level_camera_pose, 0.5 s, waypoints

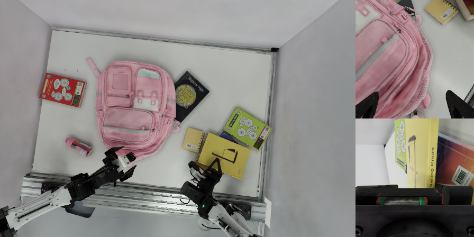R 161 1094 -158, 38 48 79, -19 88 -44, 57. L -227 1034 -125, 49 78 39, 54 8 -84, 96. Camera 1174, -1 100 4, 100 1 0
R540773210538548579481588456057 L443759219549578539554508416096

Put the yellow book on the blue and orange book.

R537777202535558573477581447060 L443758219
